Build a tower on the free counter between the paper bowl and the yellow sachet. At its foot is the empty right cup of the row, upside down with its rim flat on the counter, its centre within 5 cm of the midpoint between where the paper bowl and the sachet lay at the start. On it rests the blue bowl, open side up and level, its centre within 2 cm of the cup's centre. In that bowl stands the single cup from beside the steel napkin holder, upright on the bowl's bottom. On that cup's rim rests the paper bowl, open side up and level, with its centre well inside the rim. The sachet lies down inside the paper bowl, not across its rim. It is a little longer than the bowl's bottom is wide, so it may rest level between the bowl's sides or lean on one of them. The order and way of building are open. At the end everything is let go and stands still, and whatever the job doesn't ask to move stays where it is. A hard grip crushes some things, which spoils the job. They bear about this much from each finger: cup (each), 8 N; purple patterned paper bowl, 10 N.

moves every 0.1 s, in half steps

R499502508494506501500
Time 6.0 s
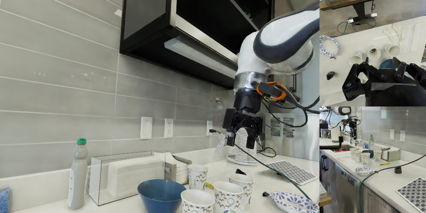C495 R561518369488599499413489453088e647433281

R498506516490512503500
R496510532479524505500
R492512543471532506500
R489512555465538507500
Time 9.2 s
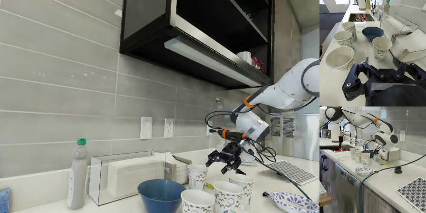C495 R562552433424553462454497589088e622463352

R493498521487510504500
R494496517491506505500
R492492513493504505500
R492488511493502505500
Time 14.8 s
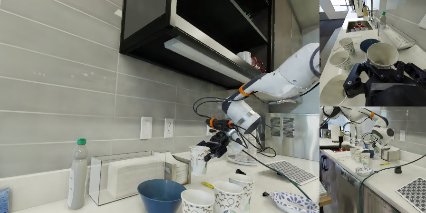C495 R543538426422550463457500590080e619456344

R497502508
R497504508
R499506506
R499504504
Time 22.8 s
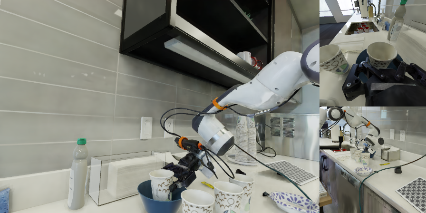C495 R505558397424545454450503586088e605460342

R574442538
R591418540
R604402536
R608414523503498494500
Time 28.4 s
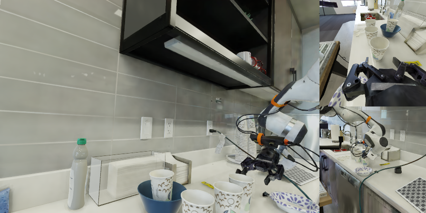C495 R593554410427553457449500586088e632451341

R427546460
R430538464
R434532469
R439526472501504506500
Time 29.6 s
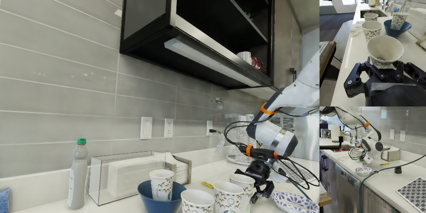C495 R577565401428554456448501585078e627450340

R491492505501504506500
R494494503
R498498502
hold
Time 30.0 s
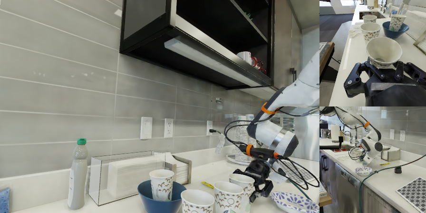C495 R576564401427553457449500586078e627450339

R500490500
R500478500
R500462500
R500448500
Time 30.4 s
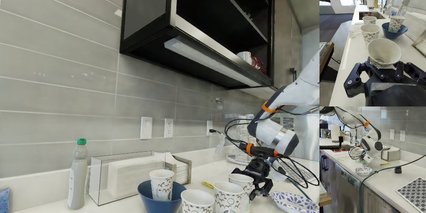C495 R576562402426553458449498586078e628449338

R501426496
R503408492494498497500
R504408488492498497500
R508416485492496497500
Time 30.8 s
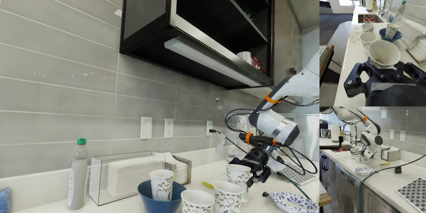C495 R575551403425552460451496587078e629445333

R512446483493496495500
R514474484493496495500
R514492484493494495500
R514502484491494495500
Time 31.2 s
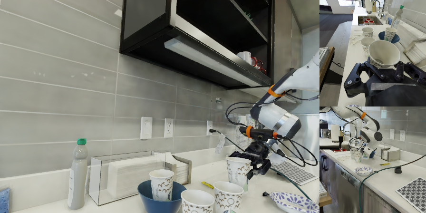C495 R575545403424552460451496587078e630443330

R514502484491494495500
R514500486493494495500
R511500491493496495500
R506500497496498497500
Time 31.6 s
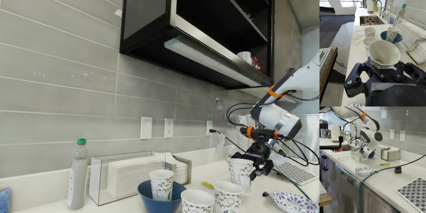C495 R576546401426552458450499586078e631443330

hold
R499498504
R497498506
R497500506
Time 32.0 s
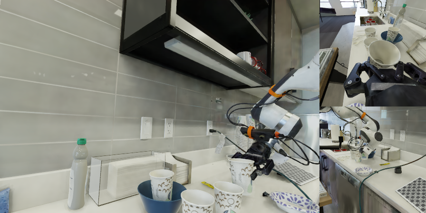C495 R577545401426552457450500586078e631443330

R497502504
R497502504
R498504502
R500504502
R500504502
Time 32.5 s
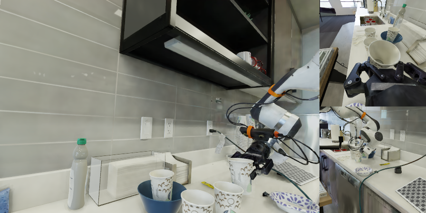C495 R576545401426552457449500586078e630443330

hold
hold
hold
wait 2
R503504504505498493500
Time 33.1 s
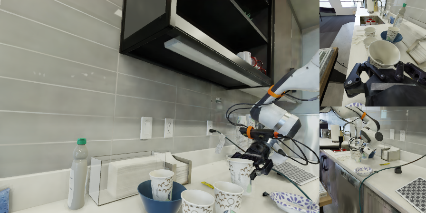C495 R576546401427553457449500586078e630444331

R507508509510498485500
R510514517518498474500
R511518526525500465500
R512518528530500458500
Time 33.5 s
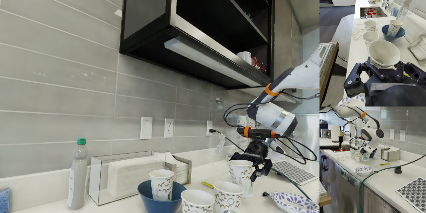C495 R578549404435564459447501585078e629443330

R514514530532500456500
R516512528534500454500
R521514527536502456500
R521516523536502456500
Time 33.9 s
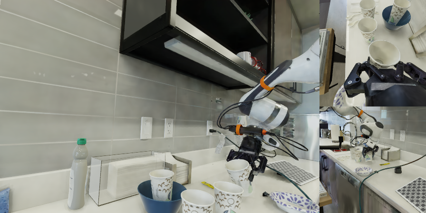C495 R581552410454583469445501584078e627441325

R522520519536502456500
R522520517536500456500
R520520515536500456500
R520518515536498458500
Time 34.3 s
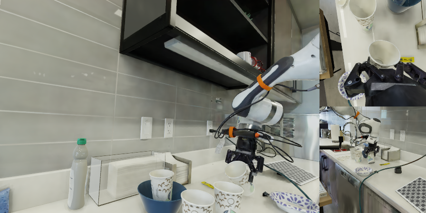C495 R584555415476596483444501583078e626440321

R518518515536498458500
R518518515536498460500
R518518517536498460500
R516518516536496460500
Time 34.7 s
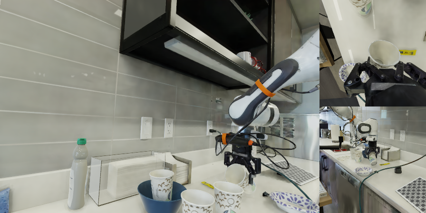C495 R588558420501600499444501583078e624439320

R516518516533496462500
R514518516533496462500
R513522520533494462500
R511526520531494466500
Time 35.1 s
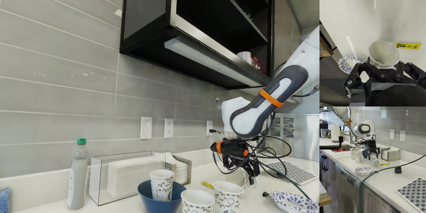C495 R591560424524596516443501582078e621440319

R508532519526494469500
R500536512519494480500
R497536508511496491500
R494532503506496499500
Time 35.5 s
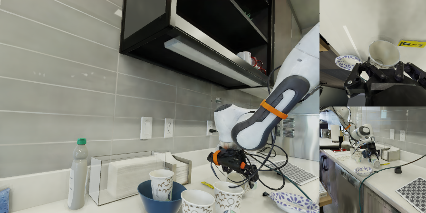C495 R593564426536590525442501582078e617441321

R494528503504496501500
R492522501504494503500
R490522501502494502500
R488524498501494504500
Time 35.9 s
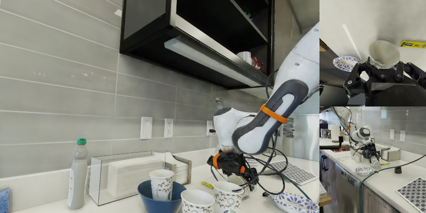C495 R594566427538589526442501582078e616442323

R488522496501496504500
R488518496501496504500
R488514496501494504500
R486510496501494506511
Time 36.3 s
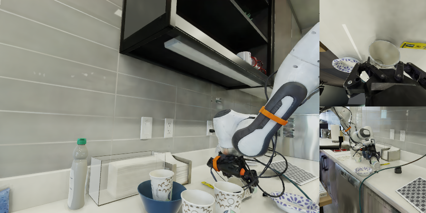C495 R593568427538589526442501582078e615443323

R488508496501494506511
R491508495499496504509
R497506492
R499506492
